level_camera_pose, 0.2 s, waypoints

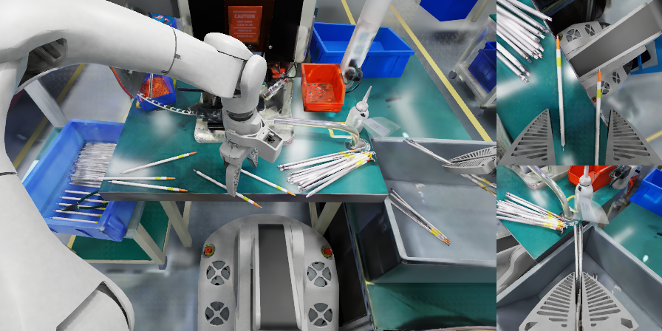R 521 571 416, -34 84 42, 72 -6 69, 8. L -14 625 416, 0 100 0, -52 0 -86, 102. Camera 660, 0 81 59, 100 0 0
R630643354466584542572494569008 L496656354500600500448500414102

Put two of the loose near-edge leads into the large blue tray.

R634645354468584543575496566000 L496656354500600500449500414102
